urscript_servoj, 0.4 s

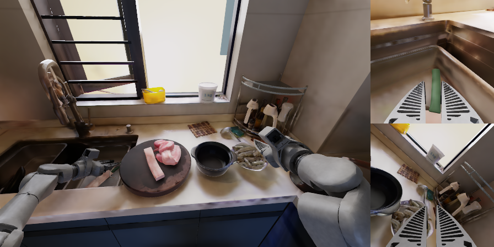R joints -69 -12 -4 -157 -69 -57 59, 516 -283 201, 91 -5 -42, 26 -72 64, 20. L joints 33 37 2 -50 -11 10 -44, 662 430 -101, 73 -32 -60, -40 -92 0, 38. Base. Camera 46 23 580, 84 -1 -54, 0 -100 1
servoj([-1.2032, -0.2139, -0.0627, -2.7452, -1.2043, -0.9863, 1.0384]) # right
rq_move(212) # right
servoj([0.5759, 0.6411, 0.0314, -0.8749, -0.1976, 0.1707, -0.7752]) # left
rq_move(175) # left
set_base([0.000, 0.000, 0.0000])

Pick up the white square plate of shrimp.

rq_move(213) # right
servoj([0.5815, 0.6429, 0.0262, -0.8901, -0.2032, 0.1853, -0.7753]) # left
rq_move(172) # left
set_base([0.000, 0.000, 0.0001])
